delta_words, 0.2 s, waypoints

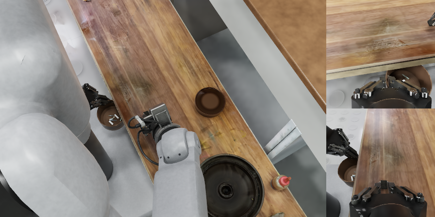R -52 968 375, -30 76 58, 88 -1 47, 15. L -183 1042 449, 61 77 20, 30 1 -95, 5. Camera 995, 0 93 38, 100 0 0

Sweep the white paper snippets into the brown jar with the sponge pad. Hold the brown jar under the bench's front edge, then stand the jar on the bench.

R right 0 tipaway 0 close 6 L left 6 near 3 tipaway 0 close 5
